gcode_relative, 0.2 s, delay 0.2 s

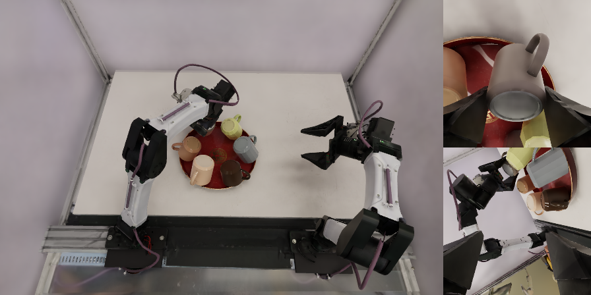R 252 -237 232, 55 71 -45, -47 -18 -87, 86. L 411 92 105, 44 34 -83, 82 -53 22, 69. Camera -181 16 939, 50 1 -86, 2 -100 0

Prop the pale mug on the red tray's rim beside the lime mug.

T1 G91 G1 X0.0 Y0.0 Z0.0 A0.0 B0.0 C0.0 S86.6
T2 G91 G1 X0.0 Y0.8 Z-6.1 A0.6 B-0.3 C0.4 S51.0
